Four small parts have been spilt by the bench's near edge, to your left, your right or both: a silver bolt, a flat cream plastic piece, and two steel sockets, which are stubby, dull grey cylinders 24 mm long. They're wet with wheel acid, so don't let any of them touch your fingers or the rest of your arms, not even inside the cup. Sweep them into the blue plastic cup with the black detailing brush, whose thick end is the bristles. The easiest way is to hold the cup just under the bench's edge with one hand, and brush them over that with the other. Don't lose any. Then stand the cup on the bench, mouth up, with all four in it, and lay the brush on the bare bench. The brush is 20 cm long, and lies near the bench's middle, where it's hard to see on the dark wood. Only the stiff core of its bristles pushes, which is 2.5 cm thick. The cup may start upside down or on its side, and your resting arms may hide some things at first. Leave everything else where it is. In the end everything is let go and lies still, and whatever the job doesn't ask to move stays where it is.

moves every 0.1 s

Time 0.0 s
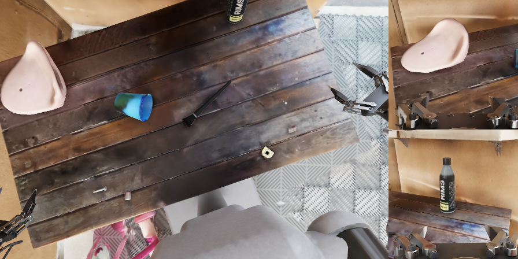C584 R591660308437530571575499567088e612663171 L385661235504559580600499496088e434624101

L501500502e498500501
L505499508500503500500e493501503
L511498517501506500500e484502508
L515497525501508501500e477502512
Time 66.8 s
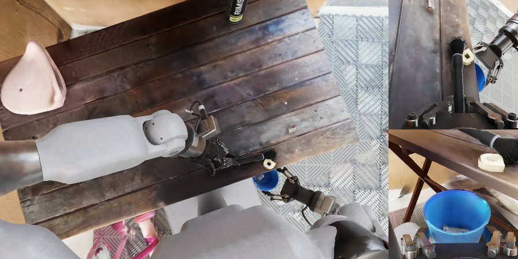C584 R553724237424554536542500591075e615618147 L531694247564572475522452415015e411586247

R499500498 L500499478
R499500499 L500499481e500495499
L500500484e501495499
Re507496504 L500500483
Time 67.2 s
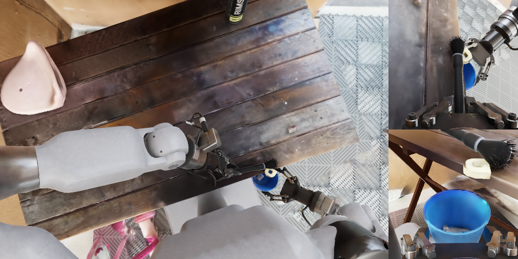C584 R553724237424554536542500591075e616618148 L531694241565572475522452415015e411586247

Re507496505 L500499483
L499498484
L499489495
L498480505
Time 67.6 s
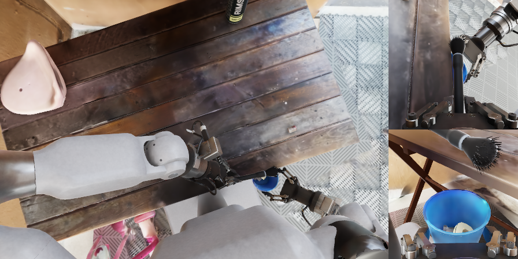C584 R552724237423554535542500591075e617617149 L531691236564572474521451416015e410584246

L503479519500499500490
L507482526
L512490533501498500490
L515496535501497500490e519492510
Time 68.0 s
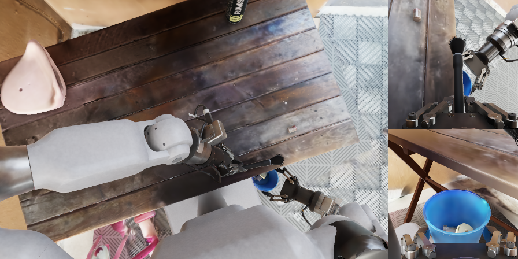C584 R552724237423554535542500591075e617617149 L534686246565572475523450416015e413580246

L514499532e519494511
L513500533501498501490
L515500535501497501490
L517499535
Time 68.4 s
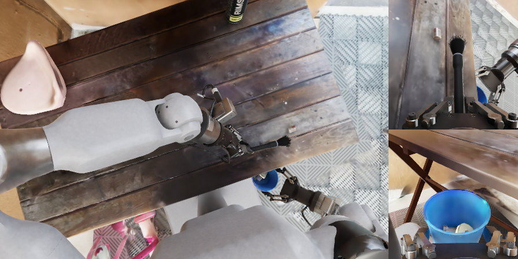C584 R552724237423554535542500591075e617617149 L540686259565573477525451416015e420580251

L510500523
L510500524500498500490
L512500526500497500490
L514499528
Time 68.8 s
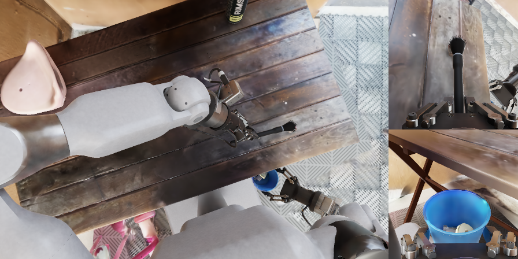C584 R552724237423554535542500591075e617617149 L544686269565573479528452417015e425581255

L511500523
L506500513
L504500511500499500490
L505500511
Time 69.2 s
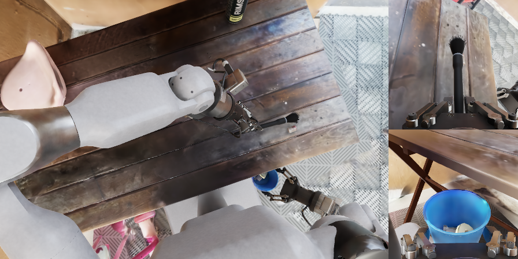C584 R552724237423554535542500591075e617617149 L547686275565573479528451417015e428582257

L506499512
L505499510500499500490
L504500508
L503500506
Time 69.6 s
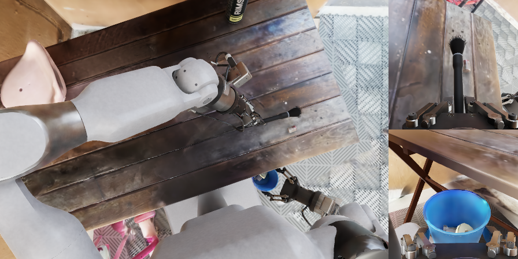C584 R552724237423554535542500591075e617617149 L548685279565573480529452417015e431583258

L502500505
L502500505
L502500505500499500490
L503500505
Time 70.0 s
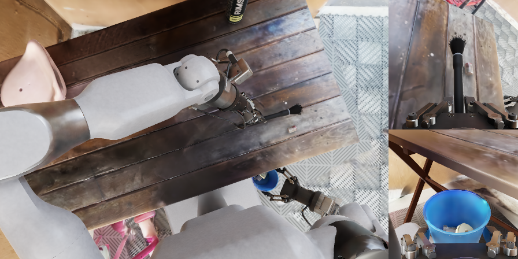C584 R552724237423554535542500591075e617617149 L549686281565573480529451418015e432583259

L502500503
hold
hold
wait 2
R507500502
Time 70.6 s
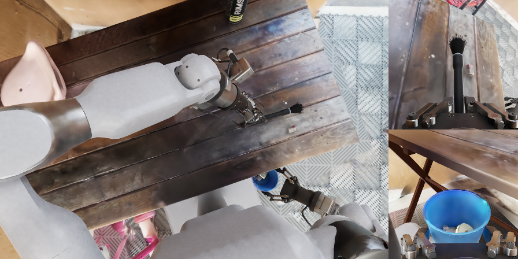C584 R553724237423553535542500591075e618617149 L549685281566573480529451418015e432584259

R513500504
R521502504 L500508493500497500490
R525502504 L501516485500495500490
R528503505 L501519474499495500490
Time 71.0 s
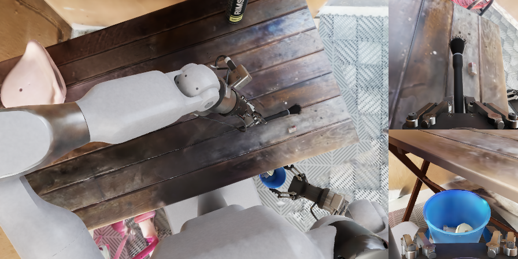C584 R560723240423553536542500591075e621617152 L550689279566573485534452419015e430586259

R530503506 L501519474499495500490
R531503507 L502511473
R532503506e504505505 L503505473e491513499
R529503506e501507502 L505500474e490514499
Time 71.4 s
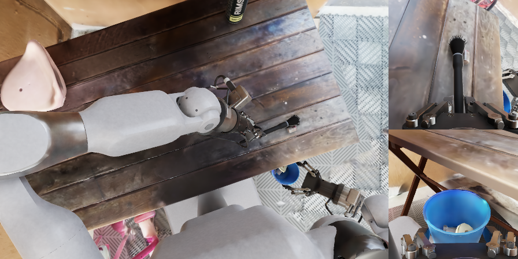C584 R571724242423553535541500591075e624617155 L551694270567573487537452421015e428589259

R527502508 L506499473
R523502507 L506498473
R520502505 L506499474
R512502503e496509497 L506499474e495512500
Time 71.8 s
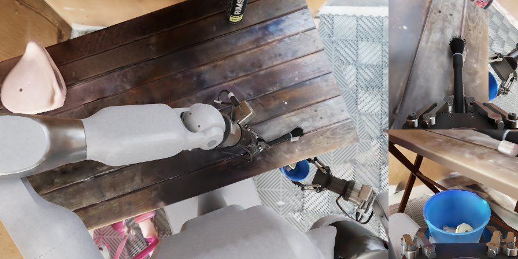C584 R579724245423553535541500591075e626618157 L554694260567573487538452421015e426592259

R505502501e491511493 L506499472e494516500
R502501502 L506498473
R502501501 L506498473
R502501501 L505499476
